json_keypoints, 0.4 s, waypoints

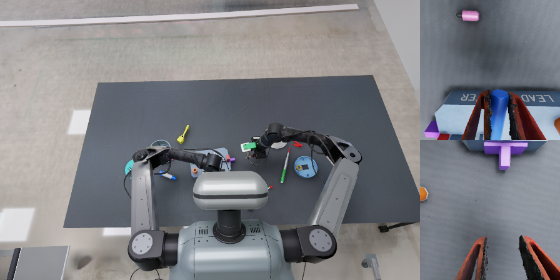R 412 -158 121, -2 26 -97, 99 10 1, 23. L 289 33 96, -5 -4 -100, -7 100 -4, 14. Camera 23 44 1189, 40 1 -92, -3 -100 -2
{"right": {"points": [413.4, -189.6, 236.6, 390.0, -160.5, 120.6, 433.2, -156.1, 121.1]}, "left": {"points": [294.7, 37.7, 215.9, 287.4, 49.9, 95.6, 289.8, 16.2, 96.8]}}

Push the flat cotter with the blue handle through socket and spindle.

{"right": {"points": [413.0, -189.5, 236.7, 390.0, -160.6, 120.4, 433.3, -155.8, 121.2]}, "left": {"points": [297.7, 27.2, 200.5, 286.2, 34.9, 80.8, 288.9, 15.1, 81.0]}}
